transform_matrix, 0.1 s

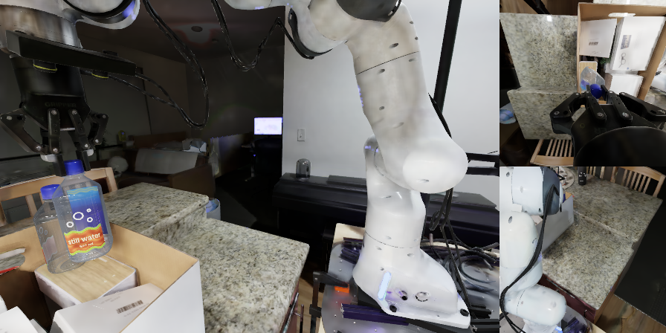R 530 369 400, 0 -1 -100, -1 100 -1, 30. Camera 108 537 478, 43 -87 -24, -90 -44 -2
matrix: -1.000 -0.006 -0.003 0.530 -0.006 1.000 -0.013 0.369 0.003 -0.013 -1.000 0.400; gripper: 0.030

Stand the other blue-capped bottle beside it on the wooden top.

matrix: -1.000 -0.001 0.007 0.531 -0.001 1.000 0.004 0.369 -0.007 0.004 -1.000 0.376; gripper: 0.000
